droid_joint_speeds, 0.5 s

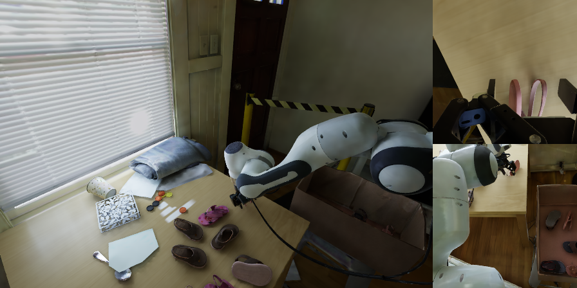R joints 25 73 -6 -60 -13 125 36, 683 208 26, -2 -30 -95, 6 95 -30, 74. Camera 176 702 754, 73 -45 -52, -51 -86 3

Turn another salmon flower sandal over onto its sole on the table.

[0.00, 0.00, 0.00, -0.01, 0.00, 0.00, 0.01, 0.62]
